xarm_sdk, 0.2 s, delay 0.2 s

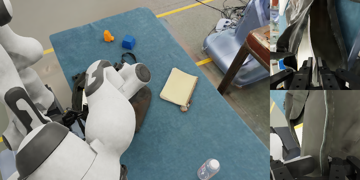R 302 41 171, -32 48 -82, 57 -60 -57, 0. L 157 41 80, 84 26 -49, -46 -15 -87, 6. Camera 172 -516 1048, 25 48 -84, 89 -45 0
right.set_servo_cartesian([302.1, 40.7, 171.2, -145.2, -4.7, 40.2])
right.set_gripper_position(3)
left.set_servo_cartesian([157.2, 40.7, 80.5, -119.0, -0.6, -72.6])
left.set_gripper_position(65)

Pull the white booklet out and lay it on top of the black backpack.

right.set_servo_cartesian([297.1, 34.9, 163.4, -146.6, -5.2, 45.5])
right.set_gripper_position(2)
left.set_servo_cartesian([149.7, 34.2, 80.6, -118.9, -0.6, -72.6])
left.set_gripper_position(0)
